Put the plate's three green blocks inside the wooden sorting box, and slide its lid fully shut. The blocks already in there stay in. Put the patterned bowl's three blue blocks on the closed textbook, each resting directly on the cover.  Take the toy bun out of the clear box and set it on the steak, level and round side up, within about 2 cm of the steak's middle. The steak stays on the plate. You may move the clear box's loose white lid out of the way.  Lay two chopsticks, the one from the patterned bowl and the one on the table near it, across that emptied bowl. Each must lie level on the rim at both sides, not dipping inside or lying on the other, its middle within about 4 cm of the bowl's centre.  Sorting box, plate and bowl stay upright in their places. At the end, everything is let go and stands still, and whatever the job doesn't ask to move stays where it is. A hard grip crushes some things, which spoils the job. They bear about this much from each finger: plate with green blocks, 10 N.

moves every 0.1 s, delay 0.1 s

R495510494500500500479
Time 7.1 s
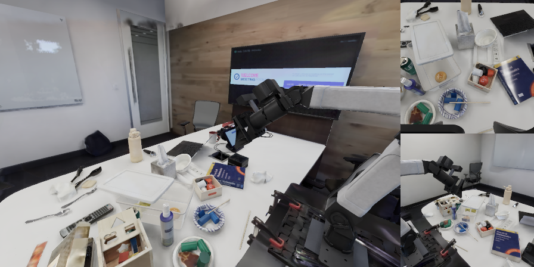C519 R540563397446567551567499574074

R491520489500500500479
R488534481499500499492
R492549476496501496508
R493553476495503495500
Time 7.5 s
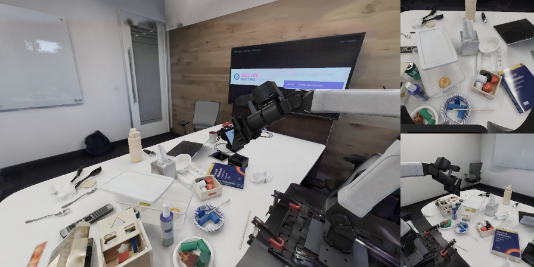C519 R535565394441562552565499576054

R494552477496504495500
R494549478497504495500
R496551478497504495500
R496553479497504494500
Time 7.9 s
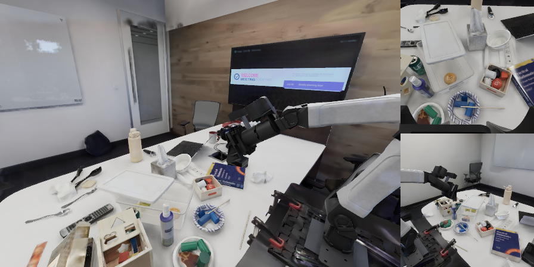C519 R530576387441562551565500576053

R497556479496504494500
R498558479496504493500
R500559478496504493500
R500558477497498492500
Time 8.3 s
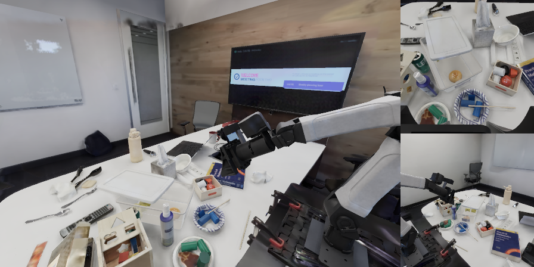C519 R525586381440562551565500576053

R501558477497493492500
R502557476497486491500
R503557474497480490500
R504556471498475490500
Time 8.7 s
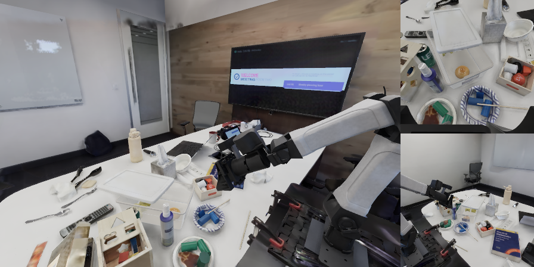C519 R521597377436562546559501580053

R505555470498472490500
R507555469498471489500
R508553469497470489500
R510552470497470490500
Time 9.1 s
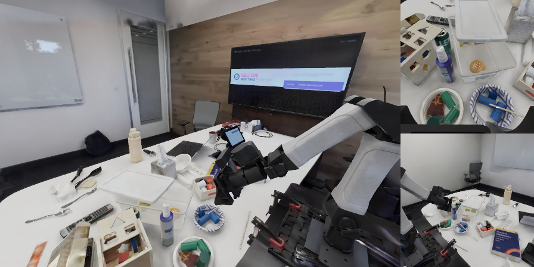C519 R518608371429563531539499592053

R512550471498470491500
R515550472498470491500
R519550473498471491500
R519550473498471492500
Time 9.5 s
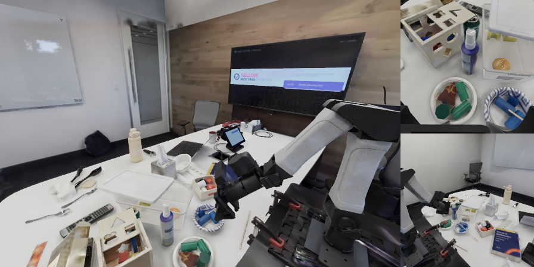C519 R516618364425566509511498599053

R518549472498471492500
R518539478498479493500
R516534480499482494500
R512530483499484496500
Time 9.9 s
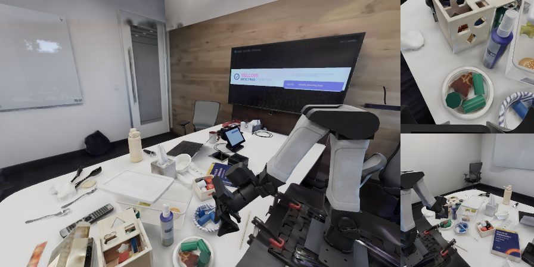C519 R517628359427568491486498599053

R513533483498485494500
R513530484498487494500
R507522488499489497500
R501516491500491498500
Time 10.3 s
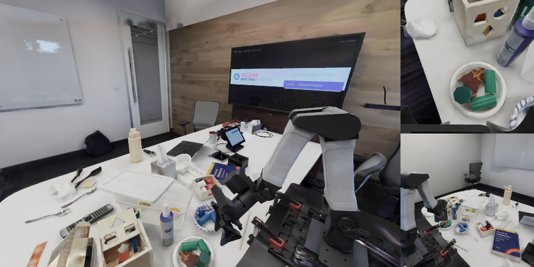C519 R518635355431570481473500596053

R500515492499493498500
R499514493499494498500
R500515492499494497500
R501515491499494497500
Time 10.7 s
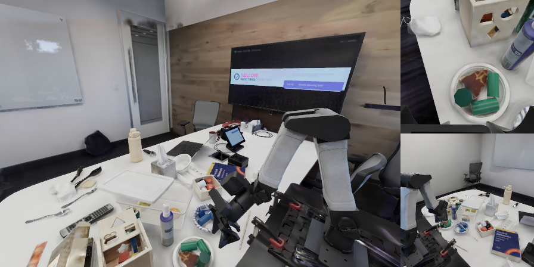C519 R517637355432570478468499595053

R503513491499495497500
R505511491499496497500
R506510492499497497500
R506510492499497497500
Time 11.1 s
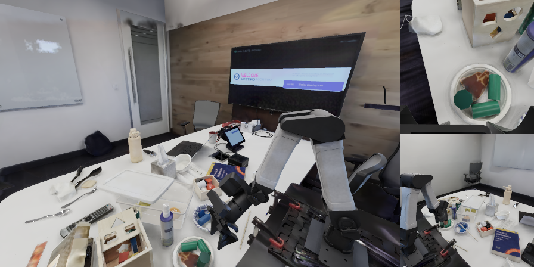C519 R515638355432570476466499594053

R506510492499497497500
R506510492499497497500
R506508493499498497500
R504505496
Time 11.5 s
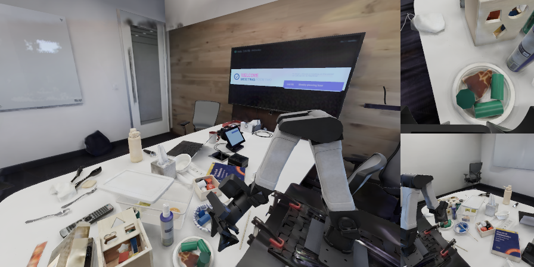C519 R516640353434571475464500593053

R503503498
R503502499
R503502499
R503501499
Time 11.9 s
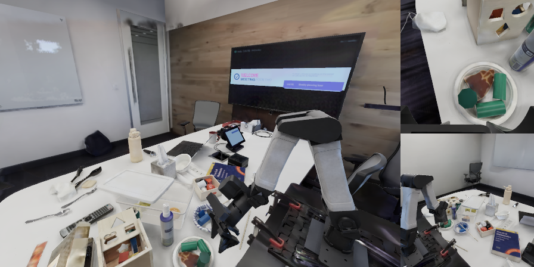C519 R516640353435571474463500593053

R502501499
R502501499
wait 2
R495504498499496500500
R489508497499492500500
R482511497499489500500
R477509497500487502500
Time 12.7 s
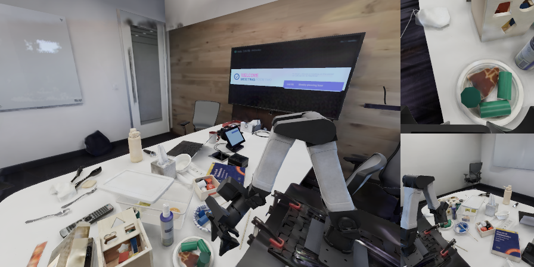C519 R516643352438573470460503591053

R477508496501490503500
R479509494501494504500
R483511494500497503500
R485510496
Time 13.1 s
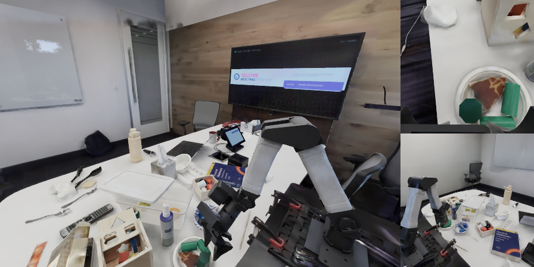C519 R511648350441572464451503587053

R486508498
R488502500
R489502500
R489503501
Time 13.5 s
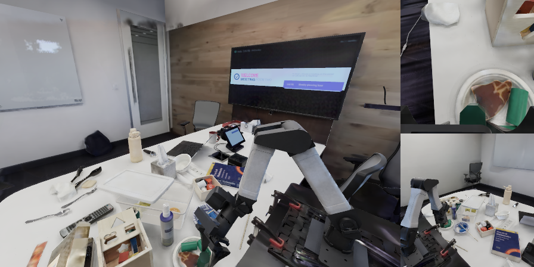C519 R509651348441572463449503586053

R489505501
R490505501
R490505501
R490502502
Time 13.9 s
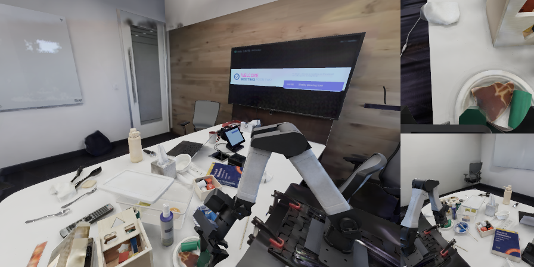C519 R508653348441572462449503586053

R491500502
R492499503501503501500
R492499504501502501500
R493499504501502501500
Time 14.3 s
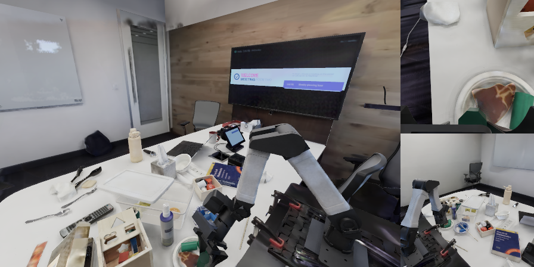C519 R507654347441572462449503586053

R494499504
R496499504
R497500503
R497500502
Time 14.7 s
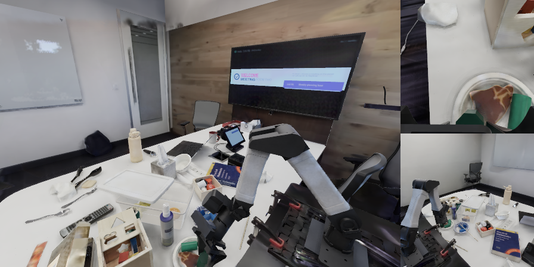C519 R506654347441571463450503586053

R499500502
hold
hold
R500499500500500501460
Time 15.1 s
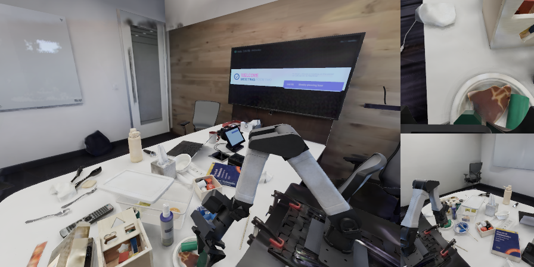C519 R505654348440571464450502587053

R500500500500500500460
R501500500500500500462
R502500500500500500465
R502501500500500500465
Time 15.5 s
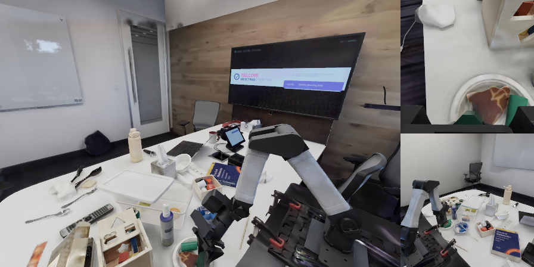C519 R505653348439571464450502587036

R502501500500500499465
R498490501500500501490
R493479502501500504490
R492474501501500504490
R491470501501500504490
R488469497500502503490
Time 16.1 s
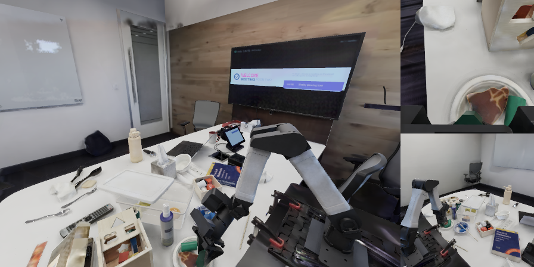C519 R505651348439571464450502587036

R486472494500504502490
R481471490499508502490
R475468488498511502490
R469463487496516502490
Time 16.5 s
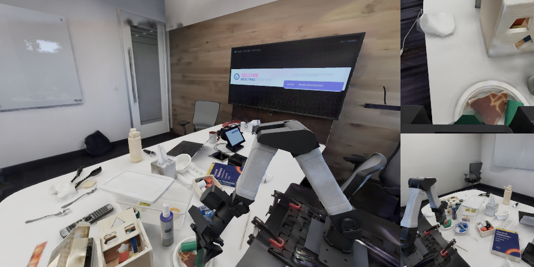C519 R503647346439572466454503589036

R465460487495520502490
R463458486494524502490
R463458486493527501490
R464458488492528501490
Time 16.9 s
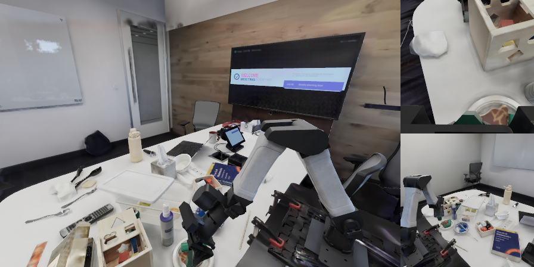C519 R495640340435572474470507595036

R464458490492529502490
R466466493492530501490
R468473493492531500490
R467472495492530501490
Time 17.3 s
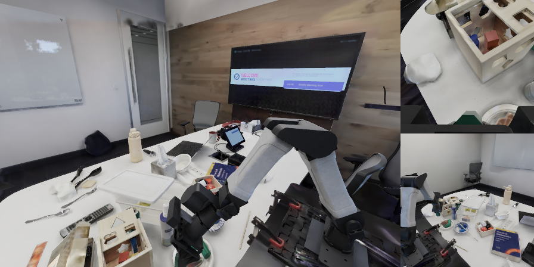C519 R486634336433573487496514599036

R466471495492530502490
R465472497492530502490
R465473498491530503490
R465474499492529503490
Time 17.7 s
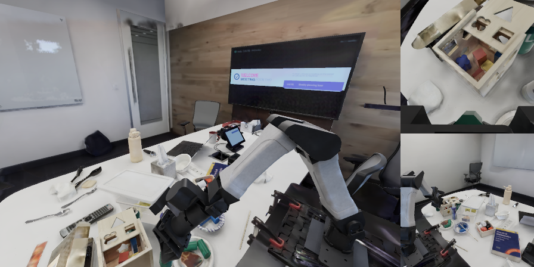C519 R475625334431572501524521595036

R464473499492528503490
R462472500493526504490
R461470500494524505490
R473479500496517505490
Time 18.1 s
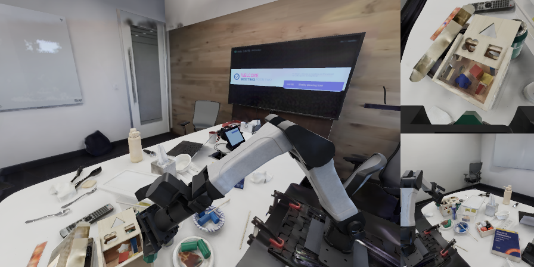C519 R465617333433572515547527584036

R485488500497510504490
R496498500499505501490
R498501499
R498500499
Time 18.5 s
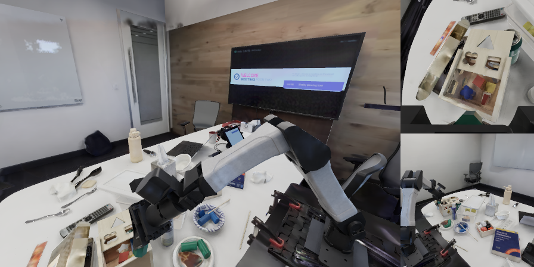C519 R460613334432570521555530578036

R498499498
R498498498
R498498497
R499499498
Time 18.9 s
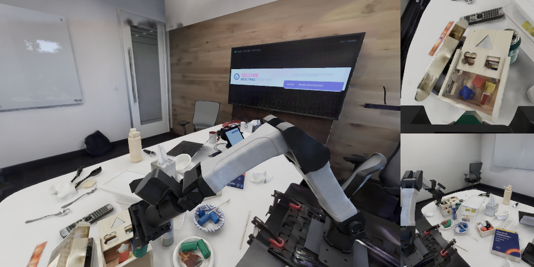C519 R459614334432570521556530577036

hold
hold
hold
R490504507
R479507513499501500490
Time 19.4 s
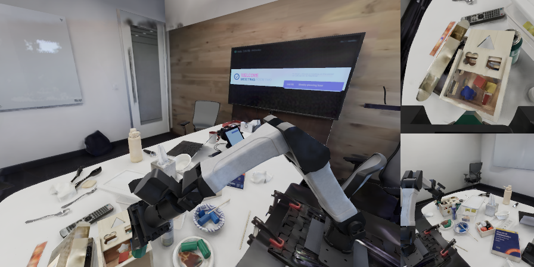C519 R459613333432570521556530577036

R471510522
R470512528499502500490
R479508527
R479511522
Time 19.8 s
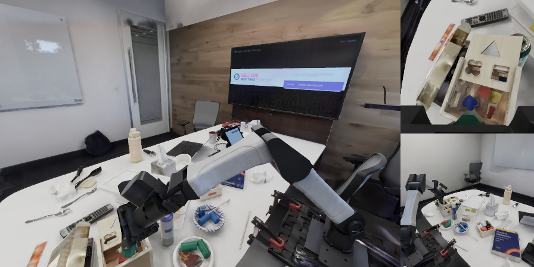C519 R450617337433570522557531576036

R476515515
R475522509499497500490
R480528507498497499490
R490522508
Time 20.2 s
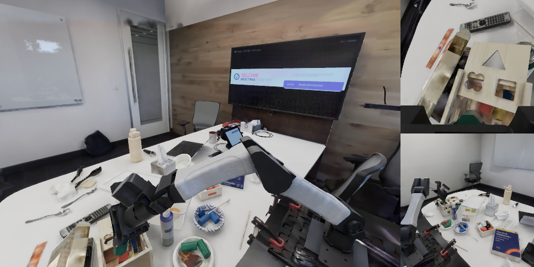C519 R441622340432570523558532575036

R492519506
R492514504
R492510503
R495512502499498500490
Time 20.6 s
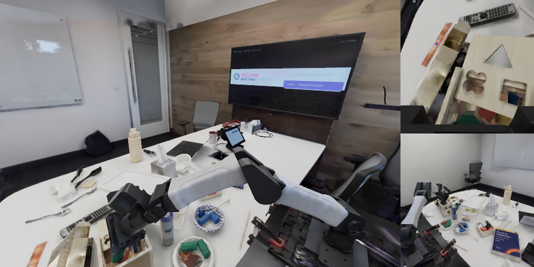C519 R439629340433571522558532575036

R496512502
R496511501
R497509501
R498508502499498500490
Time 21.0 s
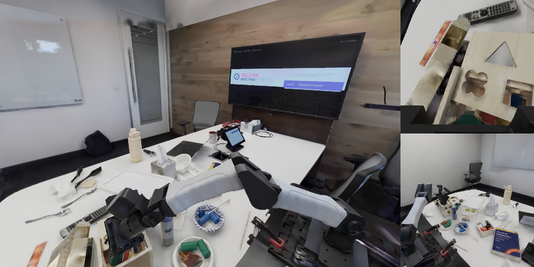C519 R437633340433571522558532575036

R499508501
R498508500499497501490
R498507500500497501490
R499506500
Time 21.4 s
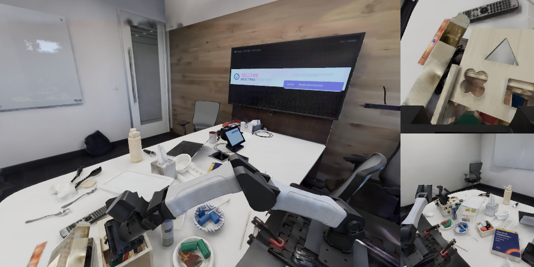C519 R437635339433571521557532575036

R501506501
R501506501
R500505500
R501505501
